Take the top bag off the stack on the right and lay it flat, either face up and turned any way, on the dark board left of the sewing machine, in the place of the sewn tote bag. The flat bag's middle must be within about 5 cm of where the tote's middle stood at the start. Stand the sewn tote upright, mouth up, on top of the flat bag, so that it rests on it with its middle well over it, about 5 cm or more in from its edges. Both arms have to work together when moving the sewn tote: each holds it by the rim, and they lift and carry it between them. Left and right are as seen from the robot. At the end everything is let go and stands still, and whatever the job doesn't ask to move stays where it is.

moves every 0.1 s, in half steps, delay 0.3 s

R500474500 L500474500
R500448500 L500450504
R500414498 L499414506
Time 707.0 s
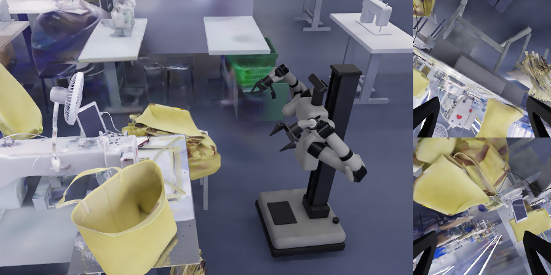C534 R565750737422561488482459411089e652777784 L581752610423563492545545423089e678778588

R502396496e425442521 L499398508e431442459
R503386494e419432518 L499388508e430428461
R503382494 L497386508
R503380494 L497388512
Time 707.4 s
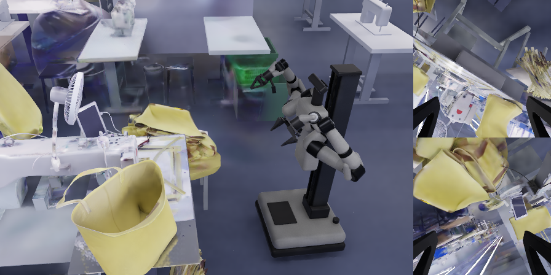C534 R565737738422562488481459411089e645769787 L582737609423564491546545424089e672771584

R493392491498496502500 L482404512504506500500
R489442495501500490500 L489438507501502492500
R483436490502496496500 L481430510505502493500
R491448493505498493500 L483452510503502494500
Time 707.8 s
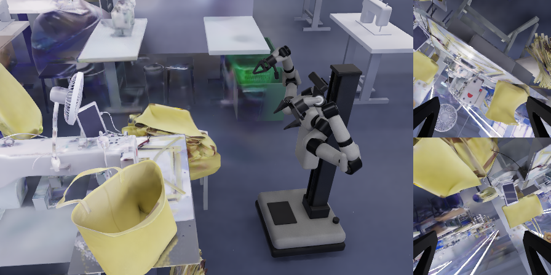C534 R565712737420558485485457411089e636753788 L581715610421561494542548423089e664755580

R483426490502496498500 L472436515504502497500
R491444491504498497500 L478458511
R472440478507494493500 L448456526512508501500
R454430466509488491500 L423458539520512504500
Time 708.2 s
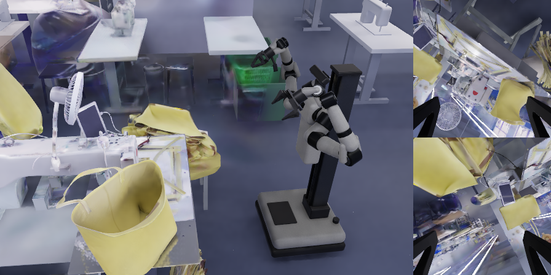C534 R562703735423561484485458410089e631739788 L577705612422563496544548424089e661742580

R439438454511484491490 L402474544526512503490
R448446449510482497490 L399492552524514505490
R446470447510480497490 L399516552524514503490
R440490448509482491500 L399528550524514503500e463460493
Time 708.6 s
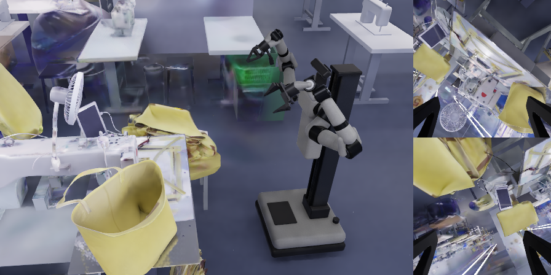C534 R552695731428568483487464408084e625726787 L565699617420560508537559428085e657734579

R440496448509482491493e465428473 L401532548524514503493e463458493
R442490448509480495500e470424470 L409510553521514509500
R448482449508482497494 L411500553521514513494
R448478447508482497500 L401530550522514505500
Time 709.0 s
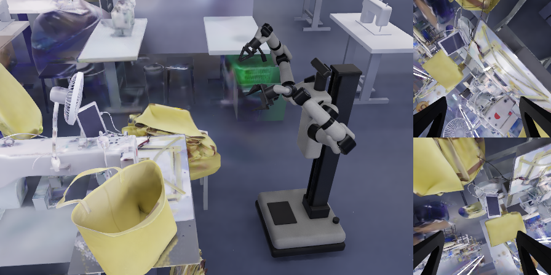C534 R540693721435573478497470405072e615712781 L543707626422557526531571437073e648727578

R444494451509482493493 L403540546522512501493
R446500451509482493495 L408534545522510501495
R459498459505486495500 L428524541516510502500
R470498464505488495500e479458455 L444522531512508501500
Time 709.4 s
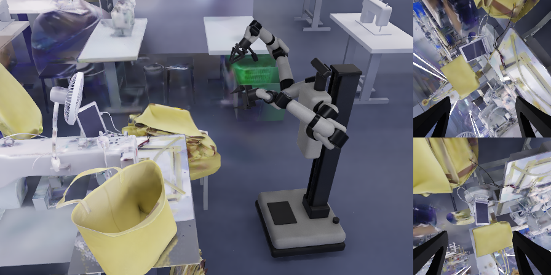C534 R528692713441577476508476403064e607699773 L524708635421545541520583448064e638721579

R487498478502494496500e491472475 L471512519506504501500e479474509
R500490488 L491508509e494480503
R507484491 L501494508
R504490497 L501486506
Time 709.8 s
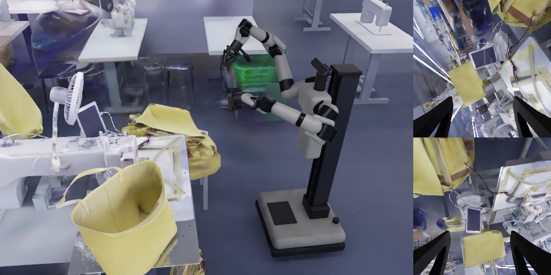C534 R520694708446581476513479403062e602693765 L512713640422540548516587454062e629717582

R502492496 L501490504
R502492496 L499492504
R502492498 L499494504
R502494498 L500496502
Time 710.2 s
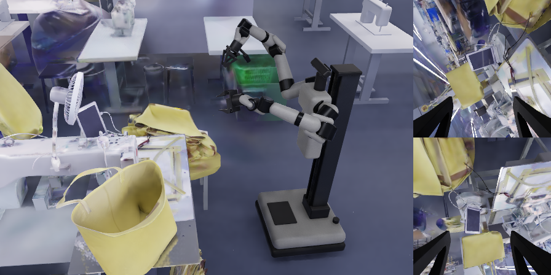C534 R521693707446580475514479403062e602692764 L512713641422541548516587453062e629715582

R502494498
hold
hold
hold
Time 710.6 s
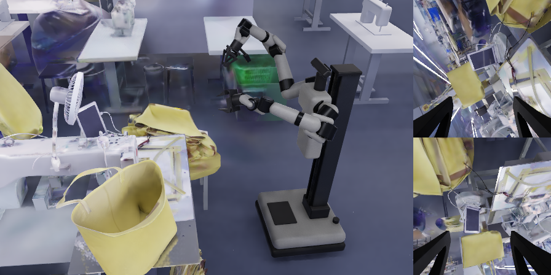C534 R521692706445580474515479403062e602692764 L512713641422540548516587454062e629715582

hold
B505502504
B510503507
B514505509
B517506510
B518507510
B518507510
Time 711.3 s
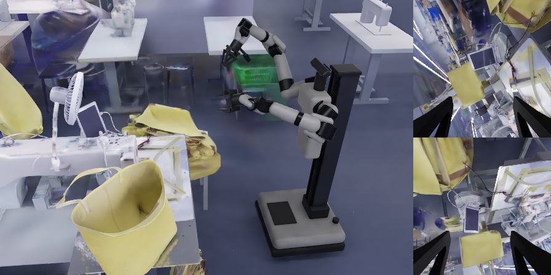C534 R519692705446580474516479404062e599692763 L511713639422540548516587454062e627715581

B518507510
B518507510
B518507510
B518507510
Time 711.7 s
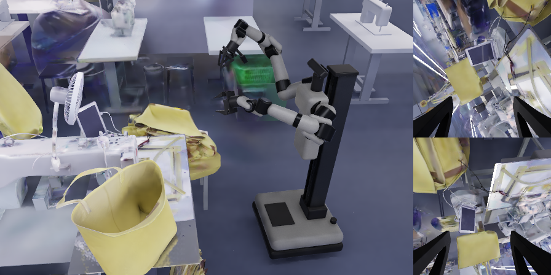C534 R515692700446580473517479404062e594692760 L508713635421540546517587454062e626715579

B518507510
B518507510
B518507510
B518507510
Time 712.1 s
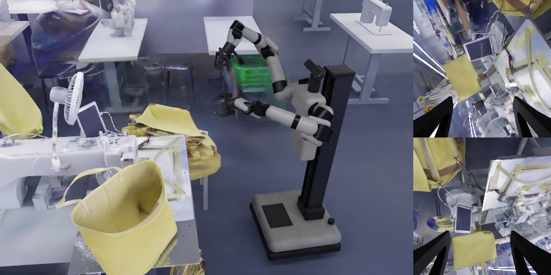C534 R510692695447580472519479404062e588692756 L504713629420540544518587455062e623715576

B518506510
B518506510
B518506510
B518507510
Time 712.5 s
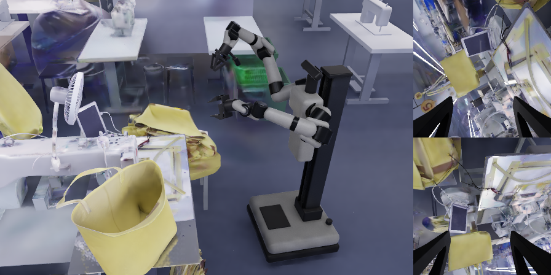C534 R505692690447580470521479405062e582692753 L501713624419540543519587455062e621715574

B518507511
B518507510
B518507510
B518507510
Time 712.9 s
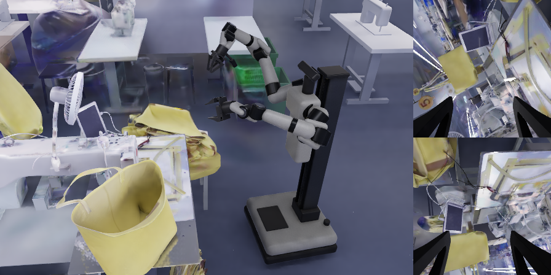C534 R500692684448580469524479405062e575692749 L498713618418540541520587455062e619715571

B518507510
B518507510
B518507510
B518507510
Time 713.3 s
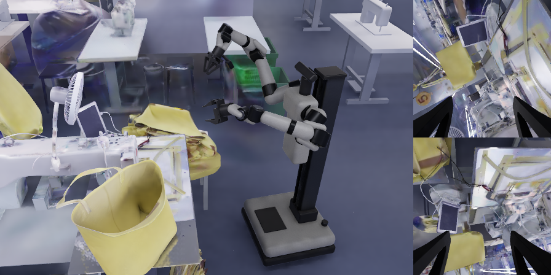C534 R496692679449580468525479406062e570692745 L495713613417540539521587456062e617715568

B518507510
B518507510
B518507510
B518507510
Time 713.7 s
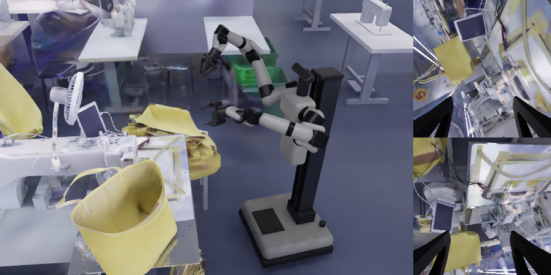C534 R492692674449580467527479406062e565692741 L492713608416540537522587456062e615715565

B518506510
B518506510
B518506510
B518507510
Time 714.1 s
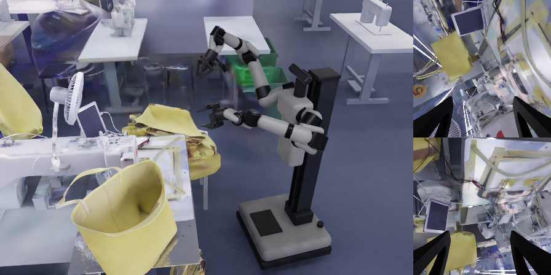C534 R488692668450580466529479407062e559692737 L489713602415540536523587457062e613715562

B518507510
B518507510
B518507510
B518507510
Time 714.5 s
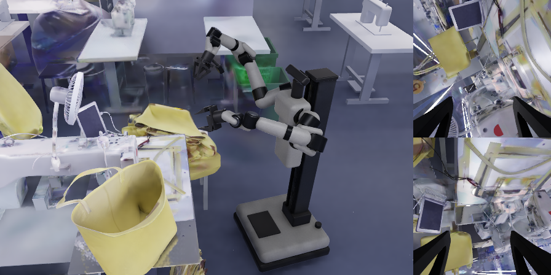C534 R484692662451580465531479407062e553692733 L487713597415540534524587457062e611715559

B518507510
B518507510
B518507510
B519507510
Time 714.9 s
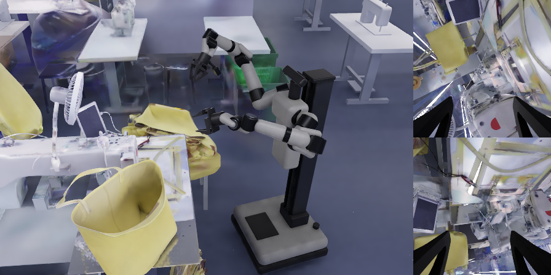C534 R480692657451580464533479408062e548692729 L484713591414540532525587458062e610715556

B519507510
B519506510
B518506510
B518506510
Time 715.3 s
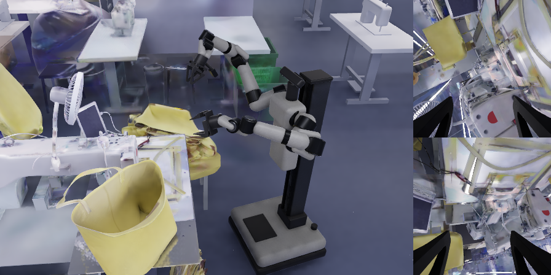C534 R476692651452580463535479409062e543692724 L482713585413540530526587458062e608715553

B518507510
B518507510
B518507510
B518507511
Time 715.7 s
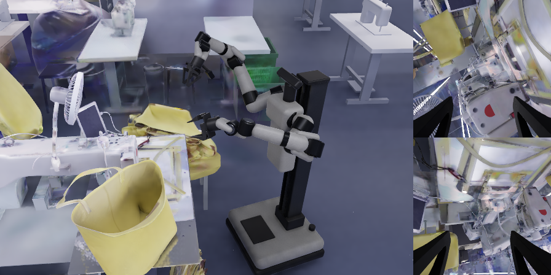C534 R472692644453580462537479410062e537692719 L479713579413540528527587459062e606715550

B518507510
B518507510
B518507510
B519506510
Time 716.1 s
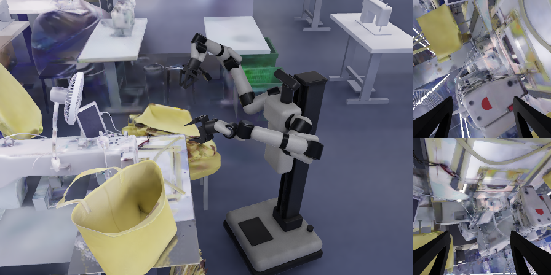C534 R469692639454580461539479410062e532692715 L477713573412540526527587459062e605715547

B519506510
B519506510
B518507510
B518507510
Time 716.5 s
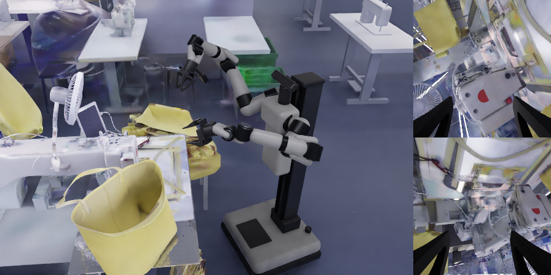C534 R465692633455580460541479411062e527692710 L475713568412540525528587460062e603715543

B518507510
B518507510
B518507510
B518507510
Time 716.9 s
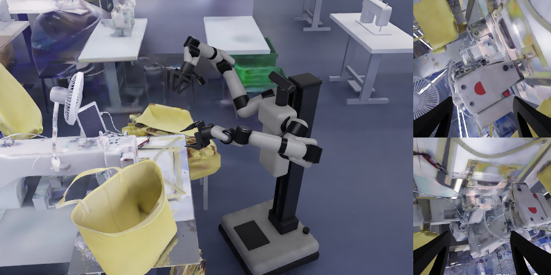C534 R462692627456580459543479412062e522692706 L473713562411540523529587461062e602715540

B518506510
B519506510
B519506510
B519507511
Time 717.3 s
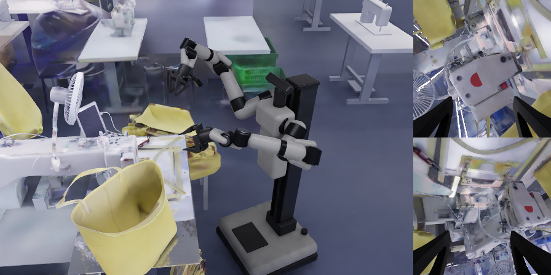C534 R459692620456580458545479413062e517692701 L472713556411540521530587461062e600715537

B519507510
B518507510
B518507510
B518506510
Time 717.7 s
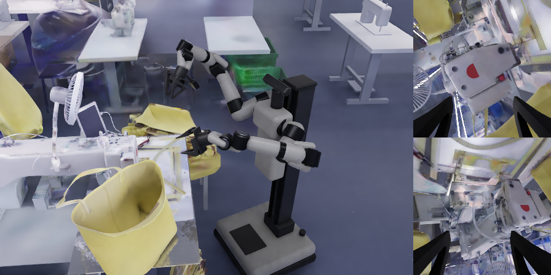C534 R456692614457580457547479414062e513692696 L470713550410540519531587462062e599715534

B518506510
B519506510
B519507511
B519507510
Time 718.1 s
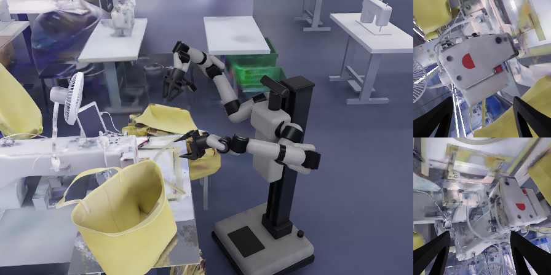C534 R453692608458580456548479415062e508692690 L468713544410540517532587463062e598715530

B518507510
B518507510
B518506510
B518506510
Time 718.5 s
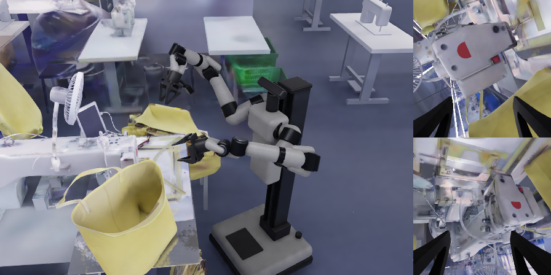C534 R450692601459580455550479416062e503692685 L467713537410540515532587463062e597715527

B519506510
B519507510
B519507510
B518507510
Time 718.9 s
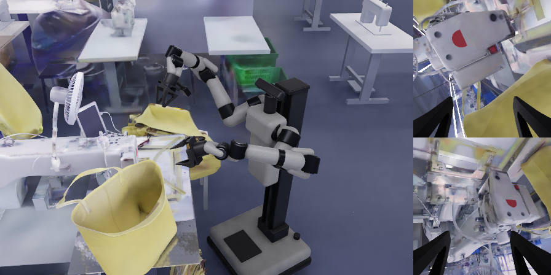C534 R447692594460580455552479417062e499692679 L466713531409540513533587464062e596715523

B518507510
B518506510
B518506510
B519506510
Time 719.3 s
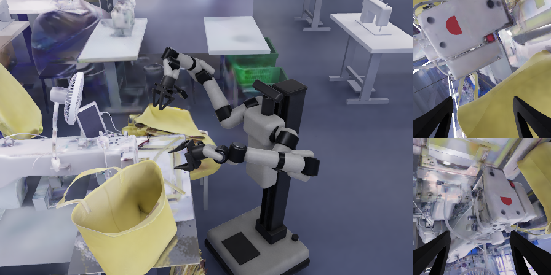C534 R445692588461580454554479418062e495692674 L465713525409540511534587465062e595715520

B519506510
B519507510
B519507510
B518507511
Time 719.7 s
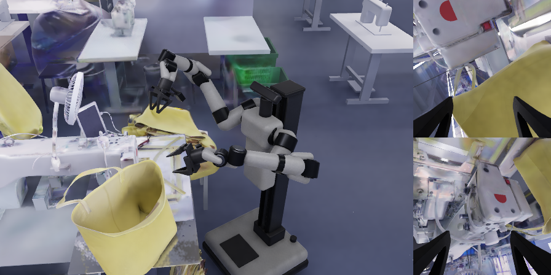C534 R443692582462580453555479419062e491692669 L464713519409540509535587465062e594715517

B518507510
B518506510
B519506510
B519506510
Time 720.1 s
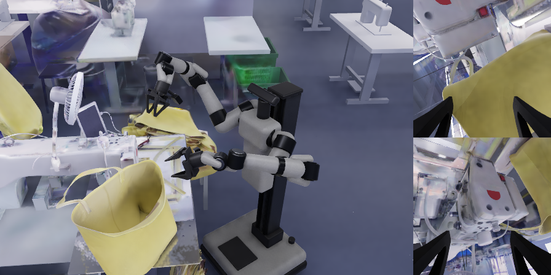C534 R441692575463580452557479421062e487692663 L463713513409540507535587466062e593715513

B519506510
B519507510
B518507510
B518507510
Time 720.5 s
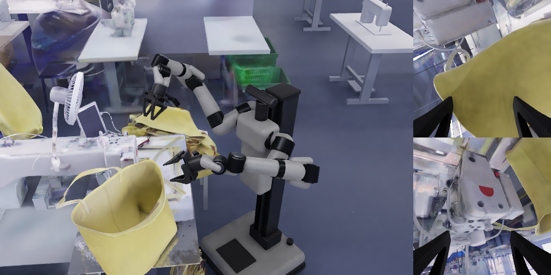C534 R439692568464580451559479422062e483692657 L462713506408540505536587467062e592715510

B518506510
B518506510
B519506510
B519506511
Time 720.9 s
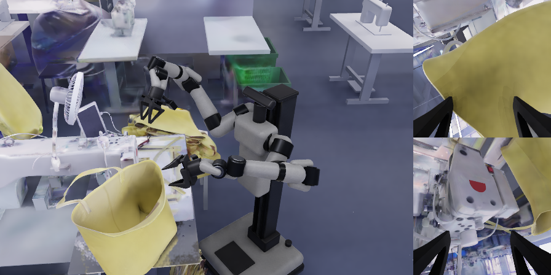C534 R437692561465580451560479423062e479692651 L461713500408540504537587468062e591715506

B519507511
B519507510
B519507510
B519506510
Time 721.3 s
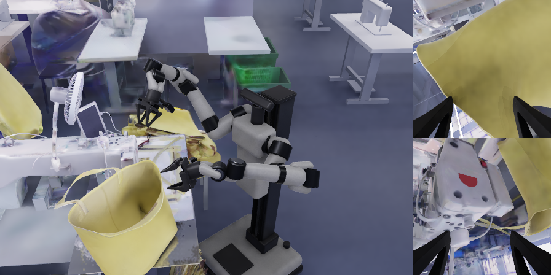C534 R435692555466580450562479424062e475692645 L461711495408539502536588468062e591715503

B519506510
B519506510
B518506510
B518506510
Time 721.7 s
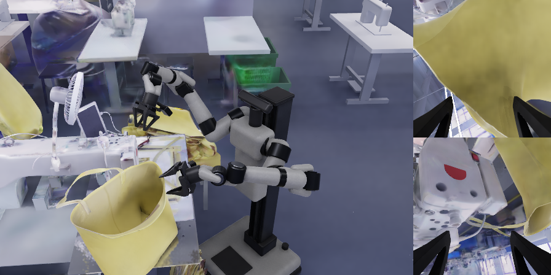C534 R433692548467580449564479426062e472692639 L461712488408539500537588469062e590715499

B518506510
B519506510
B519507510
B519507510
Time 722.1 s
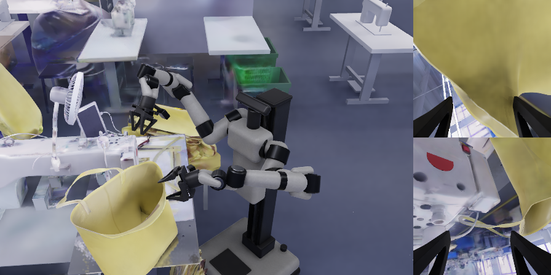C534 R432692541468580449565479427062e468692633 L460712482408539498538587470062e590715496

B519507510
B519506510
B519506510
B519506510
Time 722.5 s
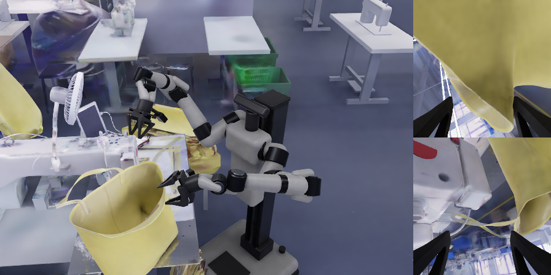C534 R431692534469580448567479429062e465692627 L460712475408539496538587471062e589715492

B519506510
B519506510
B519506510
B518506510
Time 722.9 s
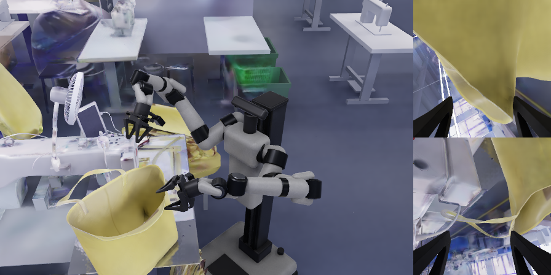C534 R429692527471580447568479430062e462692621 L460712469408539494539588471062e589715489

B518506510
B514505507
B509503504
B505502501
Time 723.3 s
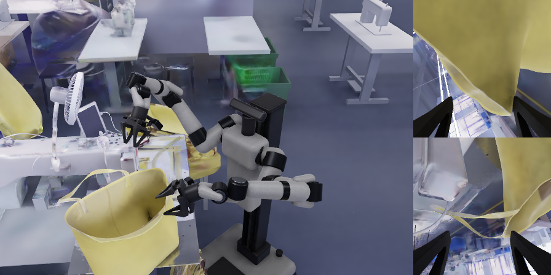C534 R428692520472580447570479431062e459692615 L461711463408539492539588472062e589715485

hold
L500494503
L500492503
L500494503
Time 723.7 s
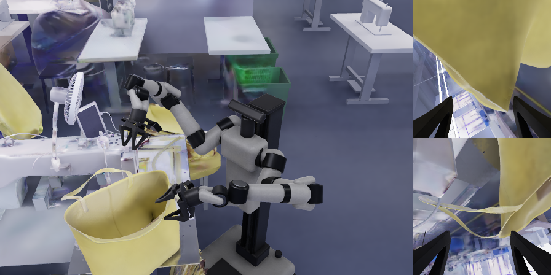C534 R428692517472580446570479432062e458692612 L461712460408539491540588473062e589715484

L500494503
L500496503
R515500487499506499500 L514488497500508500500
R532502476499514499500 L530478490500512500500
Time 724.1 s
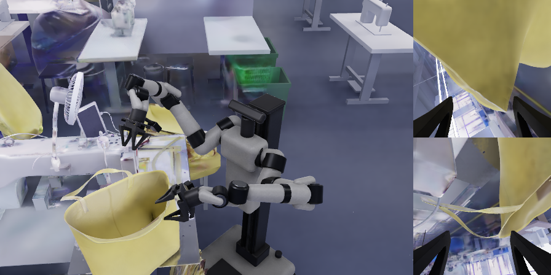C534 R428692517472580446570479432062e458691612 L461712460409539491540588473062e589715484

R548504466501518501500 L531476466501514501500
R549502464501522501500 L526478453501518504500
R548500466500520503500 L505492441501518504500
R545502468503516503500 L485502452501520501500
R524502481503510503500 L481504473500514500500e449468495
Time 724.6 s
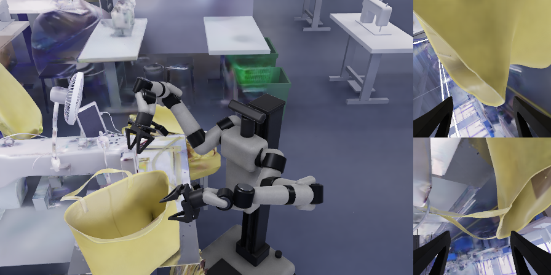C534 R437692510466580450559476423062e459689612 L467710453408540503536587468062e586714483

R518502484501508501500 L484506479500510500500e455474498
R520502486500508500500e517474497 L487500479500512500500
R522500486501508501500e520470497 L487490473500508503500
R522496486 L487500482499508501500
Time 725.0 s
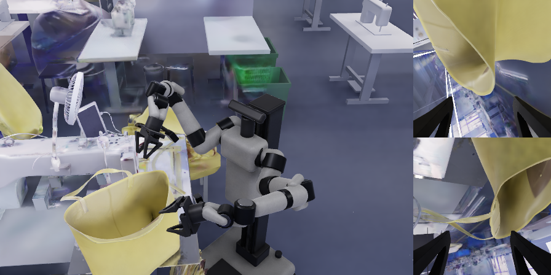C534 R441692506462579453553477418062e461686610 L465713447409541512535587465062e577710482

R515496490499504501500 L489508489500506500500
R511502491 L493506487501504501500
R513500490500502500500 L493500490501506501500
R513498490 L493500487e459492502
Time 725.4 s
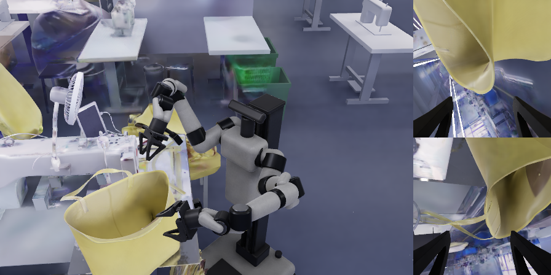C534 R444693504459579455549478416062e464683610 L463712442410540516532587462062e568708481

R514498491500502500500e516480496 L491502489501504501500e458492503
R514500491500504500500e517478497 L491498492501506501500
R511498491 L493490496
R506498494 L493494504
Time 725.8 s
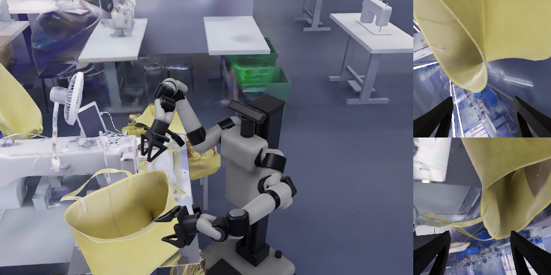C534 R446693503458580456547478415062e465682609 L462714440411541519532587463062e562708482

L497500503
hold
hold
L500496500
